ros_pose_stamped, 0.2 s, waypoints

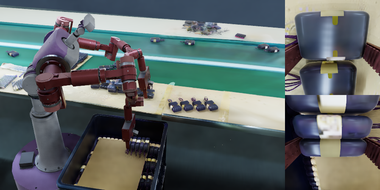R 383 -197 -144, 2 -2 -100, -33 -95 1, 92. L 532 79 18, 16 -6 -99, -32 -95 1, 86. Camera 266 -1612 1173, 11 82 -56, 99 -14 0
right_pose: {position: {x: 0.3831, y: -0.1967, z: -0.1436}, orientation: {x: 0.986, y: -0.165, z: 0.013, w: 0.008}}
right_gripper: {position: 0.0920}
left_pose: {position: {x: 0.5319, y: 0.0794, z: 0.0184}, orientation: {x: 0.983, y: -0.163, z: 0.084, w: 0.017}}
left_gripper: {position: 0.0865}

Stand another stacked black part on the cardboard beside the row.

right_pose: {position: {x: 0.3843, y: -0.1945, z: -0.1181}, orientation: {x: 0.986, y: -0.167, z: 0.012, w: 0.007}}
left_pose: {position: {x: 0.5310, y: 0.0783, z: 0.0382}, orientation: {x: 0.983, y: -0.164, z: 0.084, w: 0.018}}
left_gripper: {position: 0.0452}
